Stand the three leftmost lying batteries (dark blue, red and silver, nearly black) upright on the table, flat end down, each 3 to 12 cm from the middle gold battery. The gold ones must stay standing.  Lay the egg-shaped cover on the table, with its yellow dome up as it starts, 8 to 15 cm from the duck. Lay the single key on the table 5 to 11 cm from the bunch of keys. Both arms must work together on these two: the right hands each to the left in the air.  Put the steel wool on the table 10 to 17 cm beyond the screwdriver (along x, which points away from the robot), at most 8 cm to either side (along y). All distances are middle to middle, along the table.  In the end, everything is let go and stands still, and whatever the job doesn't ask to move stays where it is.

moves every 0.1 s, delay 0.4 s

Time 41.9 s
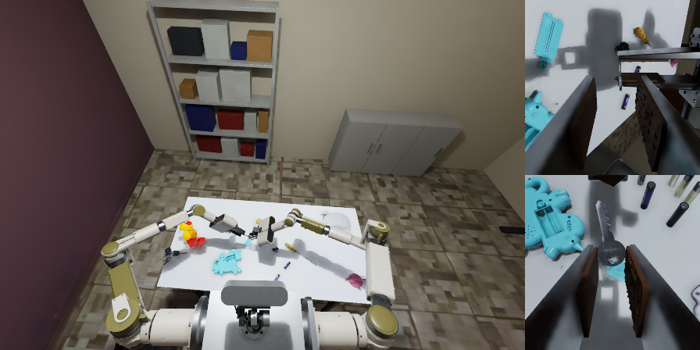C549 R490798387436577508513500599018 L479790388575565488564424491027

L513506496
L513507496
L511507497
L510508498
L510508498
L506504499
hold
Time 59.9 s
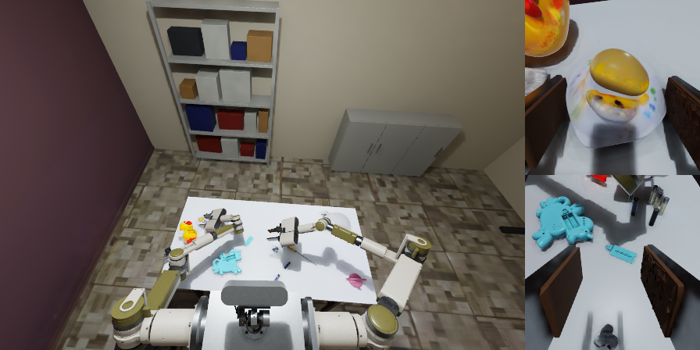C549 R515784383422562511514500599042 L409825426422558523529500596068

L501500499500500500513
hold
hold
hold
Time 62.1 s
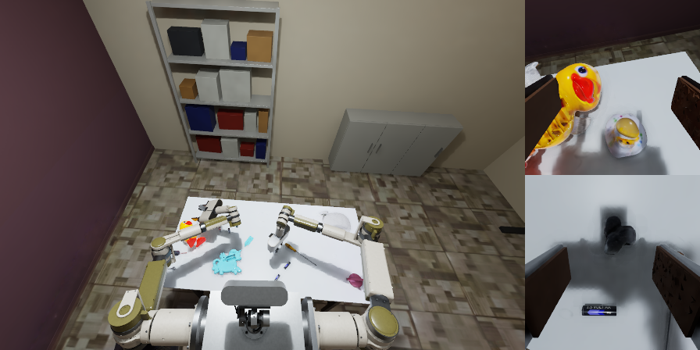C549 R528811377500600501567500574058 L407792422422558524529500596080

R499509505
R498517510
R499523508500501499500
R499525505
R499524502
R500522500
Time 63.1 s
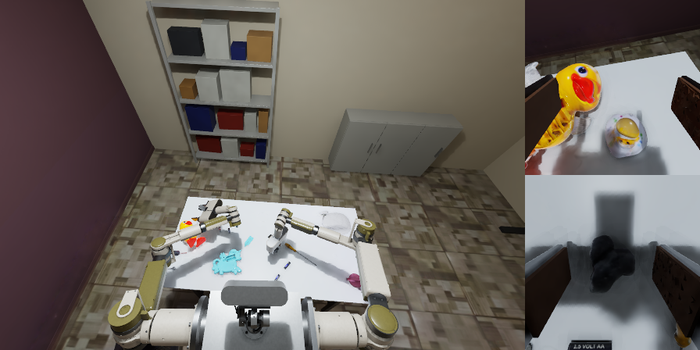C549 R528825381501600500569499573058 L407792422422558524529500596080

R500500500500500500460
R500500500501500500460
R500500500501500500471
R500500500500500500484
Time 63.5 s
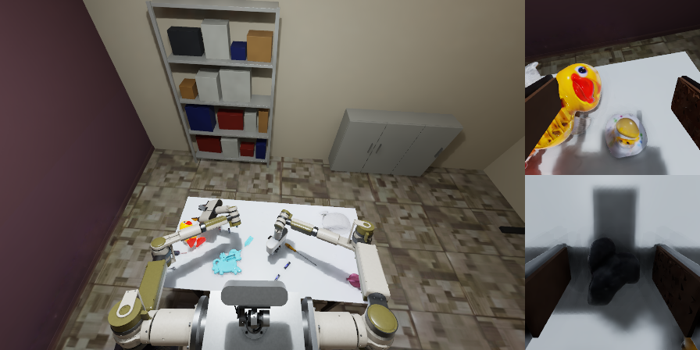C549 R528827380501600500569500573058 L407792422422558524529500596080

R500500500500500500485
R500500500500500500485
R500486499
R500473499
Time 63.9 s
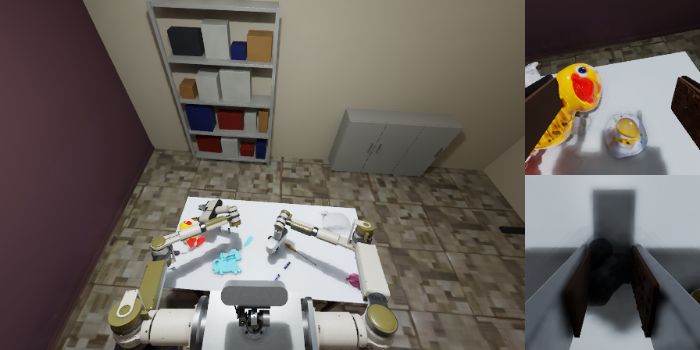C549 R528827381501600501568499573025 L407792422422558524529500596080

R499467501
R500467502
R500481502
R500495502
hold
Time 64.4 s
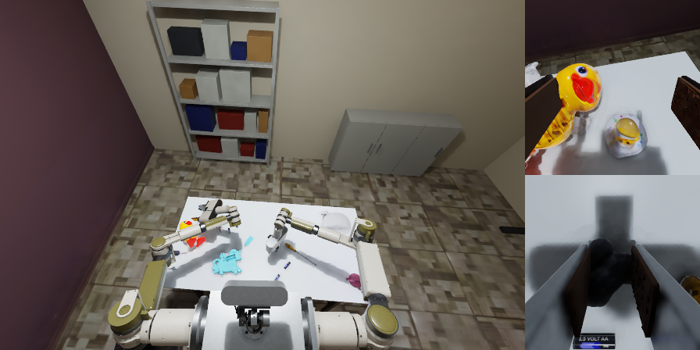C549 R527821380501600500568500573025 L407792422422558524529500596080

hold
R508501509
R515502519500499500490
R525502530501499501490
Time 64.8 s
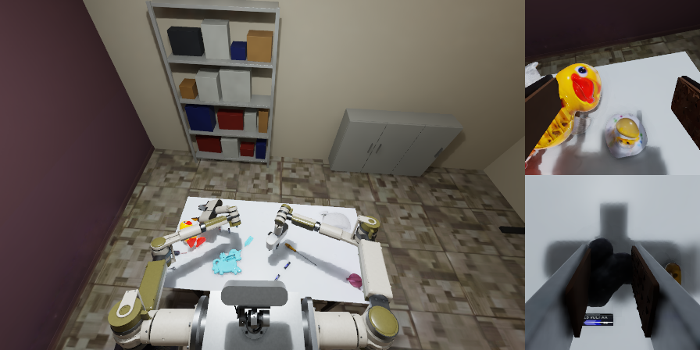C549 R527813380500600500568499573025 L407792422422558524529500596080

R531502537
R535503541501500500490
R535504542
R525517530499501500490
R514528517498503500490
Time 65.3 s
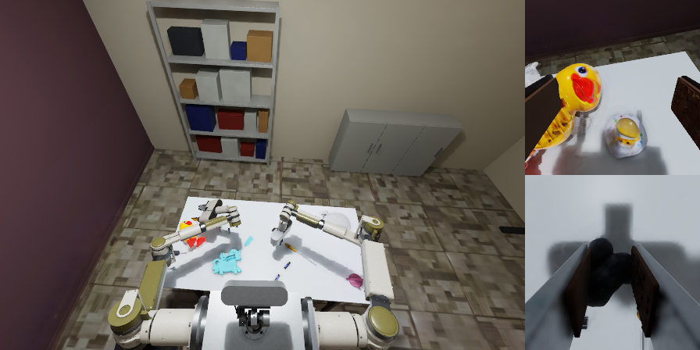C549 R535814389500600501567500575025 L407792422422558524529500596080

R506527506
R501522500
R500511499
R500503499
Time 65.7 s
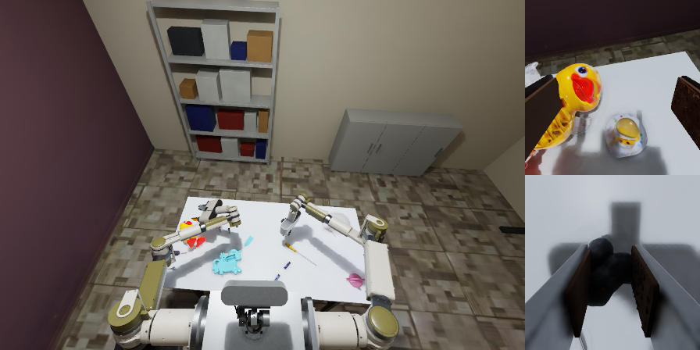C549 R548819405500600501568499574025 L407792422422558524529500596080

hold
hold
R500500500500500500527
R500500500500500500527
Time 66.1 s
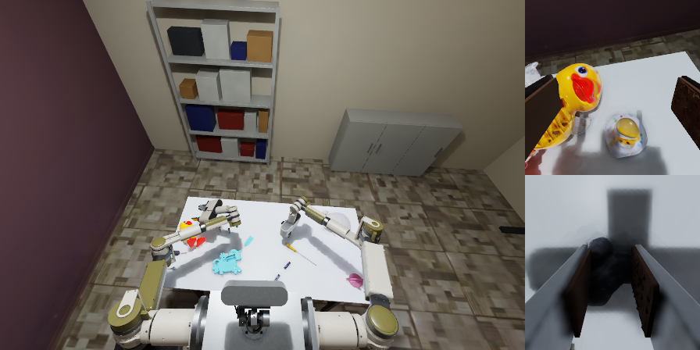C549 R548826405500600500568500573025 L407792422422558524529500596080

R500500500500500500512
hold
hold
hold
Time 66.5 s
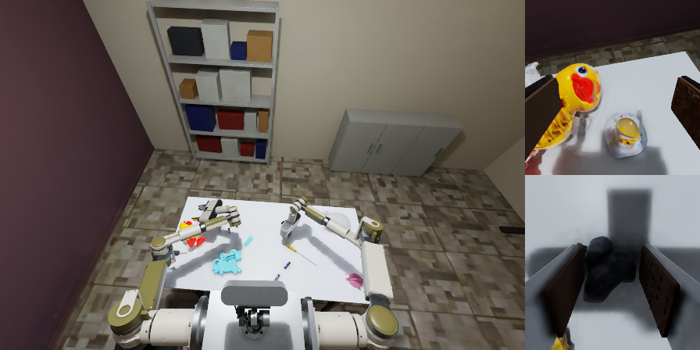C549 R548826405500600500568500573045 L407792422422558524529500596080

R500487500
R500474500
R500460502501500500519
R500449502501500500519
R500454502500500500518
R501463503500500500513
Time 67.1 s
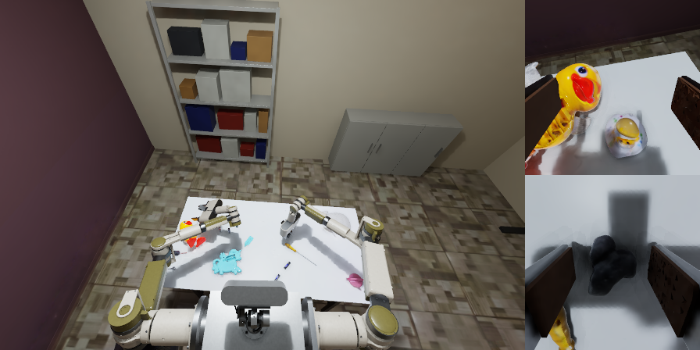C549 R548823404500600500568501573052 L407792422422558524529500596080

R500480502
R500495501
hold
hold
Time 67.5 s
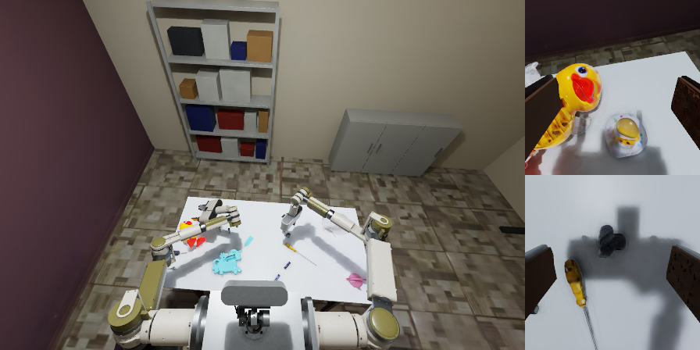C549 R548805405500600500568500574081 L407792422422558524529500596080

hold
hold
hold
hold
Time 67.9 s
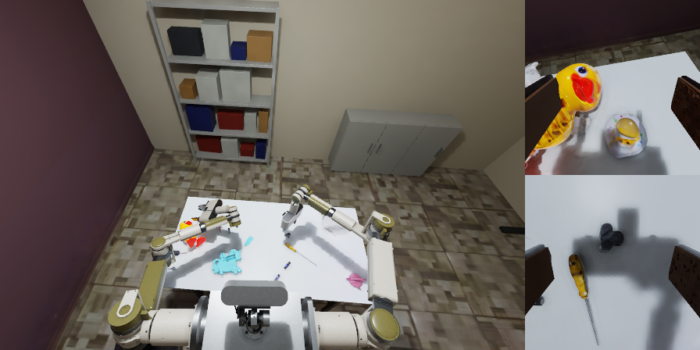C549 R548801405500600500568500574083 L407792422422558524529500596080

hold
hold
hold
hold
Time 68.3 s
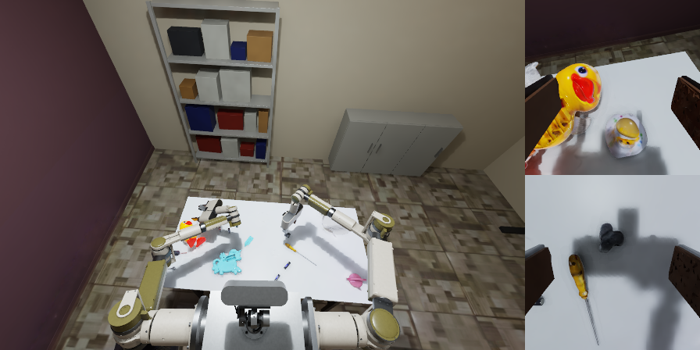C549 R548801405500600500568500574083 L407792422422558524529500596080

hold
hold
hold
hold
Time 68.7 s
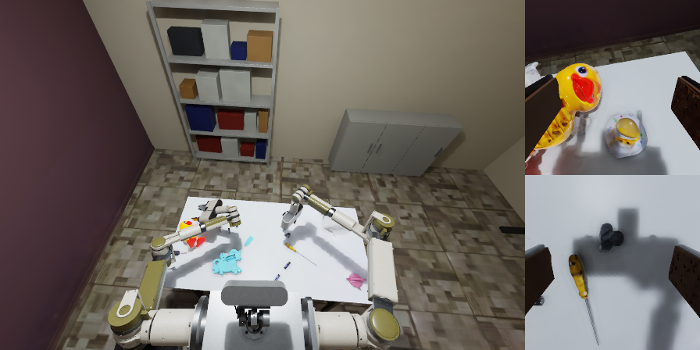C549 R548801405500600500568500573083 L407792422422558524529500596080

done
